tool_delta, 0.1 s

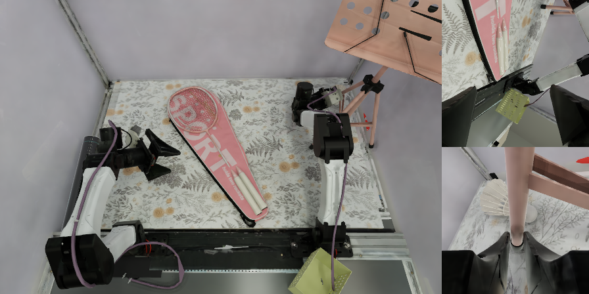R 433 896 756, 89 15 42, 32 44 -84, 16. L -182 768 405, 72 54 44, 44 -84 30, 86. Camera 955, -2 86 51, 100 3 0

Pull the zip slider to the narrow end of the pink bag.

R497495491502498500485 L500500500500500500501
